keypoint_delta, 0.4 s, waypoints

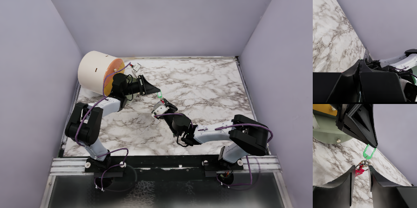R 31 755 444, -50 0 87, 70 -60 40, 30. L 3 724 503, 95 1 31, 16 -88 -46, 2. Camera 954, 0 87 50, 100 0 0

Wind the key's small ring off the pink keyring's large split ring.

R505505502497500495461494478 L500499500499504500500496496
